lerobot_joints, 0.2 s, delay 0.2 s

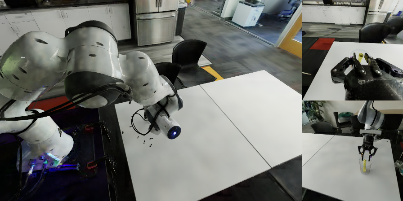R joints -28 53 22 -114 59 131 23, 515 131 122, 0 87 -50, 100 0 0, 40. Camera 295 -441 849, 25 64 -72, 94 -35 1
{"j1.pos": -28.1, "j2.pos": 52.9, "j3.pos": 21.7, "j4.pos": -113.7, "j5.pos": 58.6, "j6.pos": 130.7, "j7.pos": 23.4, "grip.pos": 45}

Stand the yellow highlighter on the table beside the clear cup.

{"j1.pos": -24.1, "j2.pos": 46.1, "j3.pos": 21.8, "j4.pos": -119.0, "j5.pos": 58.3, "j6.pos": 139.3, "j7.pos": 28.3, "grip.pos": 44}
